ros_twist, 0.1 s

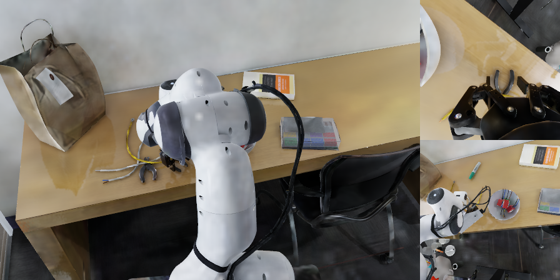R 572 97 17, -3 0 -100, -65 76 2, 66. Camera -342 69 1101, 68 -6 -73, -10 -100 -1

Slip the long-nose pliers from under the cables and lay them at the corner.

twist: {linear: {x: 0.001, y: 0.003, z: 0.004}, angular: {x: 0.00, y: 0.00, z: 0.00}}
gripper: {position: 0.066}
